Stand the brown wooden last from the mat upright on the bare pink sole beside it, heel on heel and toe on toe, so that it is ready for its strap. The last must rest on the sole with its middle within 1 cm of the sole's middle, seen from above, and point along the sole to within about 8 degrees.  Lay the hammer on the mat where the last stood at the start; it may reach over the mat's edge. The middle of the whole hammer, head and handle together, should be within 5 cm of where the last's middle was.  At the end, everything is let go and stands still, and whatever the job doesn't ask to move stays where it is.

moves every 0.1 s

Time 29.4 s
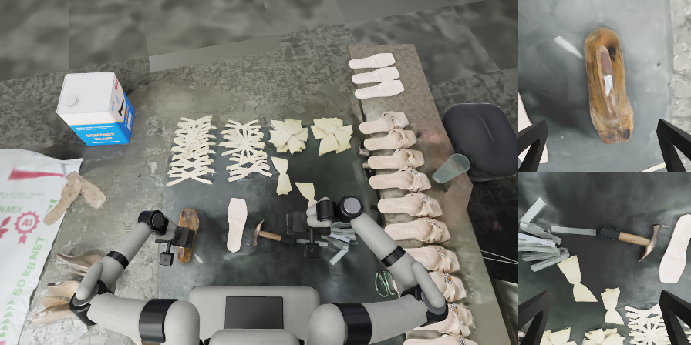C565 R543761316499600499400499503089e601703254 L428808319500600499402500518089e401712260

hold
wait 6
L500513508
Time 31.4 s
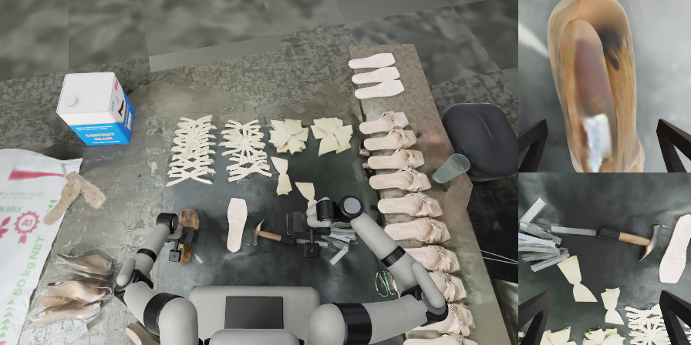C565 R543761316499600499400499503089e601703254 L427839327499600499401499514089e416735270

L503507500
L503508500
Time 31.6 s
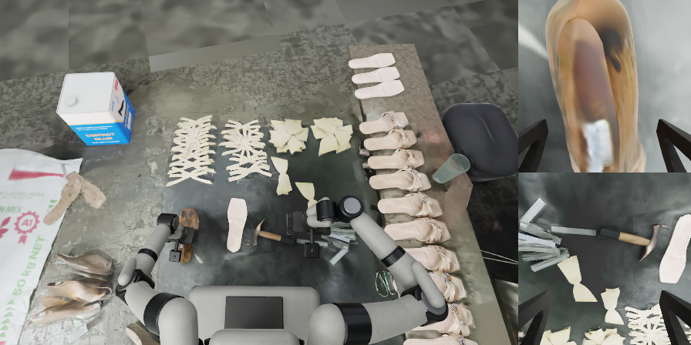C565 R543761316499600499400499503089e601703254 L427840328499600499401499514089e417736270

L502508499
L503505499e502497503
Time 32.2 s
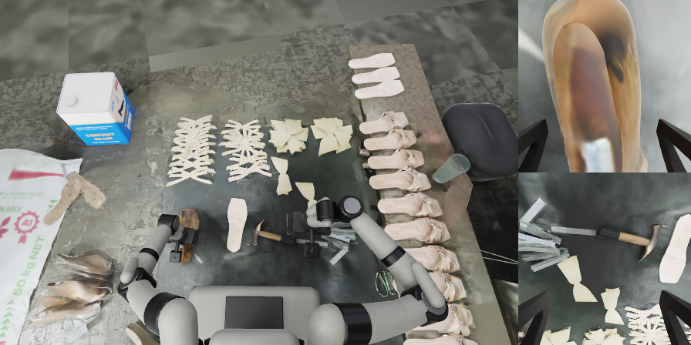C565 R543761316499600499400499503089e601703254 L427841327499600499401499514089e418735271

L502501500
hold
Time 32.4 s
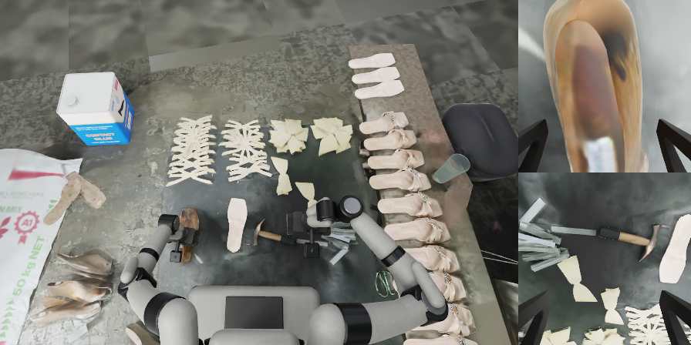C565 R543761316499600499400499503089e601703254 L427841327499600499401499514089e418735271

hold
hold
hold
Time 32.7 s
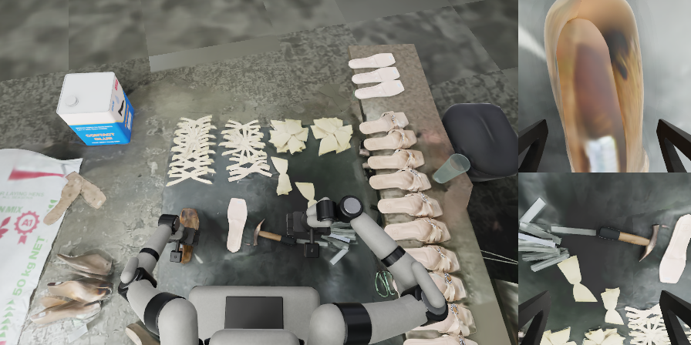C565 R543761316499600499400499503089e601703254 L427841327499600499401500514089e418735271

L500500500500500500460
L500500500500500500460
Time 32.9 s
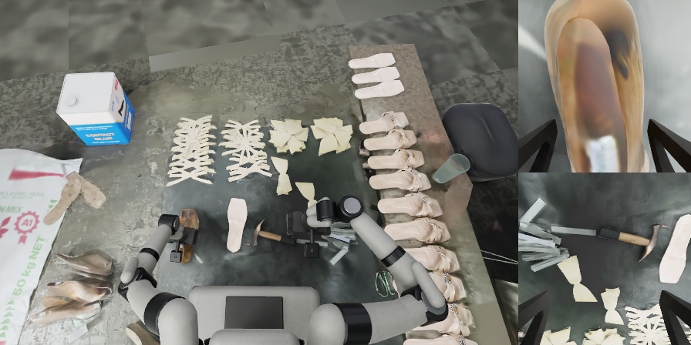C565 R543761316499600499400499503089e601703254 L427841328499600499401500514069e418735271

L499500500500500500460
L500500500500500500460
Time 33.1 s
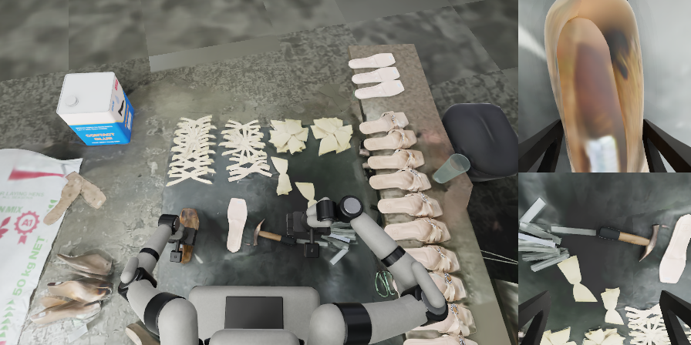C565 R543761316499600499400499503089e601703254 L427841328499600499401500514064e418735271

L500500499500500500460
L500500499500500500460
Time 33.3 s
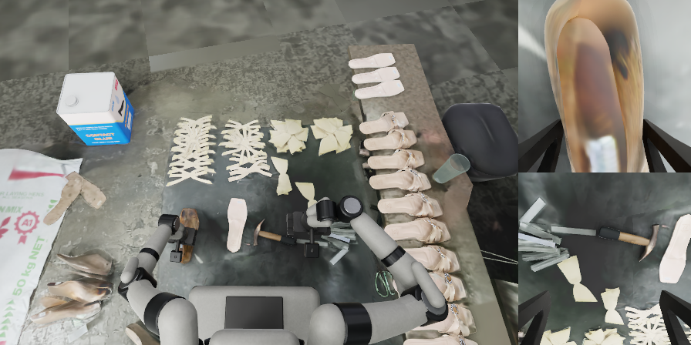C565 R543761316499600499400499503089e601703254 L427841328499600499401500514064e418735271

L502486501
L503473501
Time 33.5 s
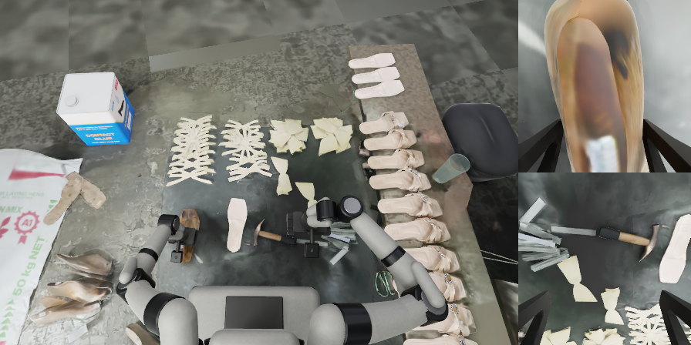C565 R543761316499600499400499503089e601703254 L429839326500600498401501513064e417734270

L522466513
L538467524
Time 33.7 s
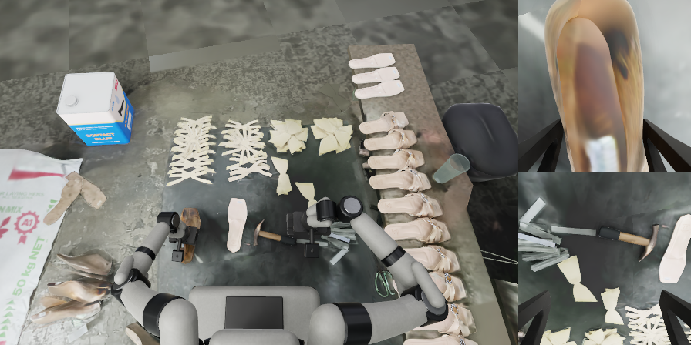C565 R543761316499600499400499503089e601703254 L432834327498600497401498513064e416732271

L555474531502500499490
L564480532502501498490
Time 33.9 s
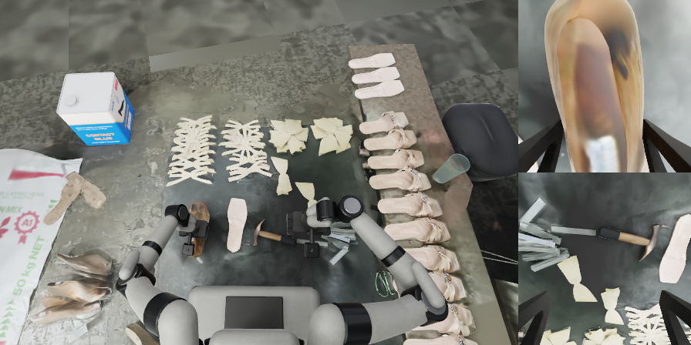C565 R543761316499600499400499503089e601703254 L444830333499600498401499513064e420732274

L546487524
L529490516
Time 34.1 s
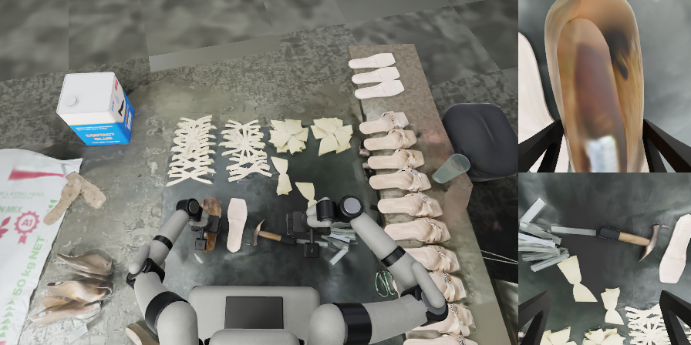C565 R543761316499600499400499503089e601703254 L454828337500600499401500514064e424733277

L509493509
L501494505
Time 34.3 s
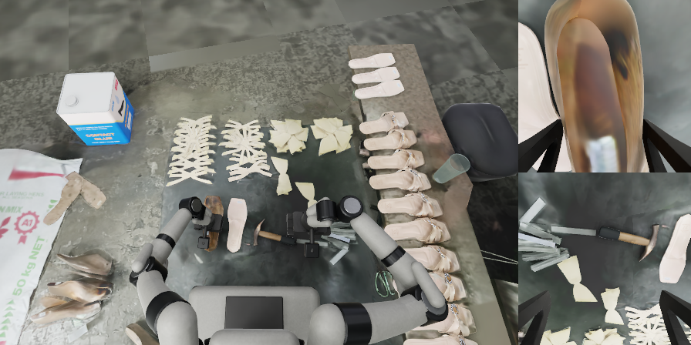C565 R543761316499600499400499503089e601703254 L455828337500600499401500514064e426733278

L499495504
L499495504
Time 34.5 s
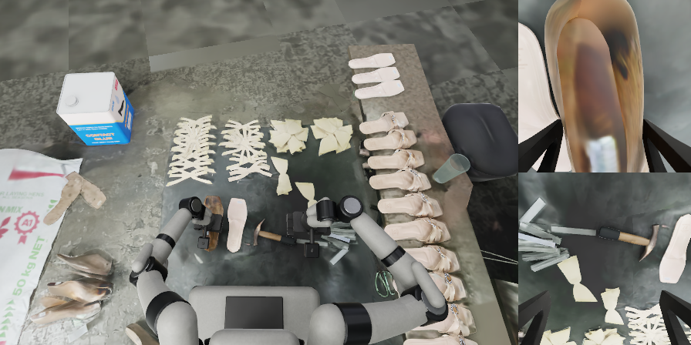C565 R543761316499600499400499503089e601703254 L455828337500600499401500513064e426733278

L498495504
L498495504
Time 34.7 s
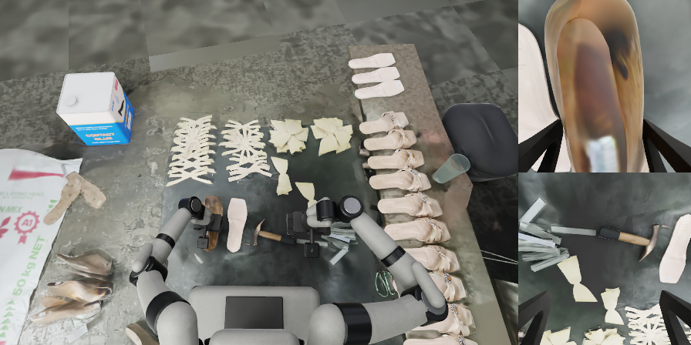C565 R543761316499600499400499503089e601703254 L455828337499600499401500513064e426733278

L499496503
L499498502
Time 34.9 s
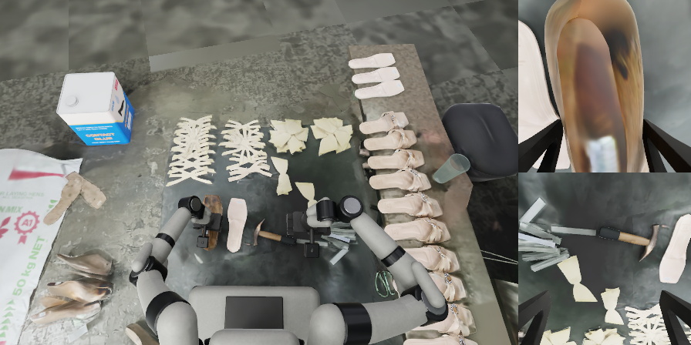C565 R543761316499600499400499503089e601703254 L455827338499600499401499513064e426733278

hold
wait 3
L513500501
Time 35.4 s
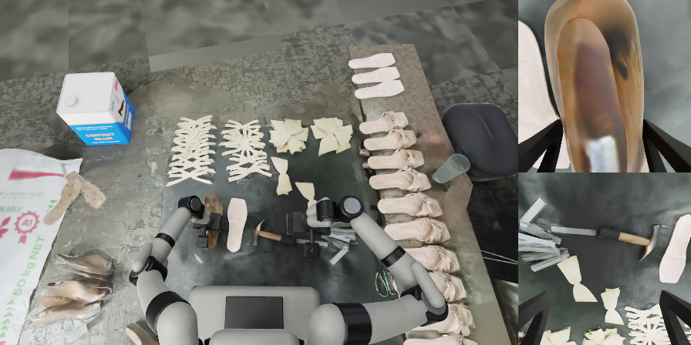C565 R543761316499600499400499503089e601703254 L455827338499600499401499513064e426733279

L526500502
L544501503
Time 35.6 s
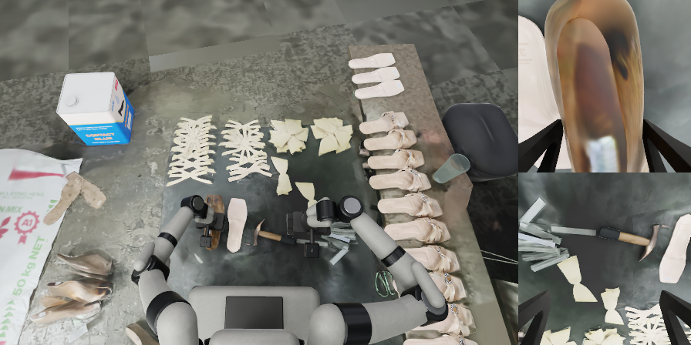C565 R543761316499600499400499503089e601703254 L459827339498600499401498512064e428734279

L554501504
L552505502
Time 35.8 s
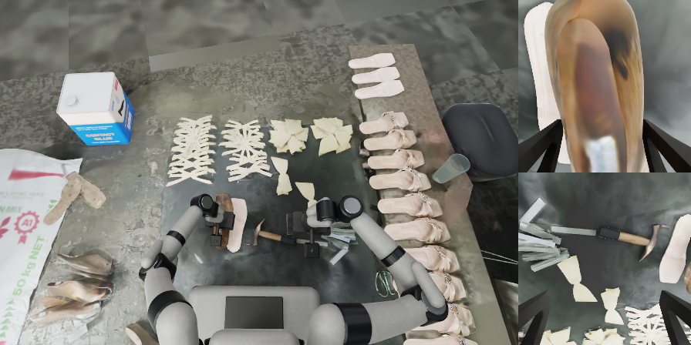C565 R543761316499600499400499503089e601703254 L470827340499600499401499513064e433735281

L546508501500501499490
L533516500
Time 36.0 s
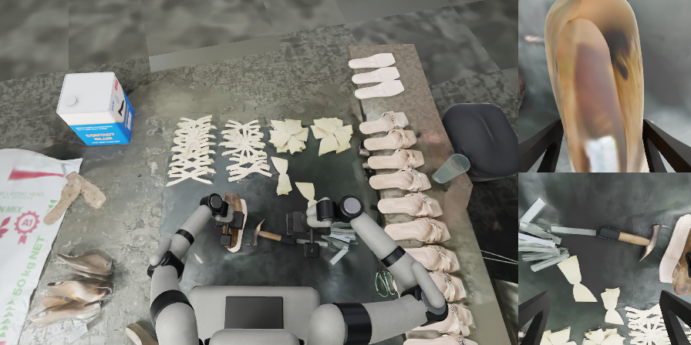C565 R543761316499600499400499503089e601703254 L478828340499600500401499514064e438736283

L524523498
L515524497
